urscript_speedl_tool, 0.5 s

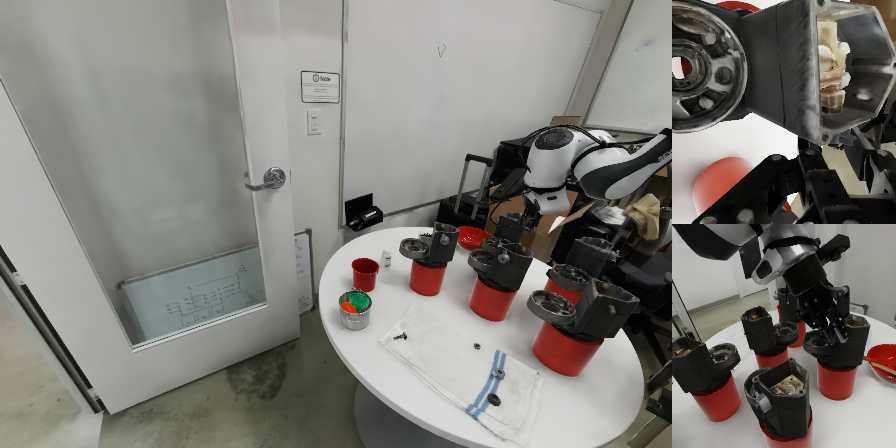R 634 392 762, 38 85 37, 70 -52 49, 22. Camera 607, 1 46 89, 100 -2 0

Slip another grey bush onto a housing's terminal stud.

speedl(in_tool([-0.029, 0.001, -0.005, 0.00, -0.01, 0.00]), a=5)
rq_move(133)
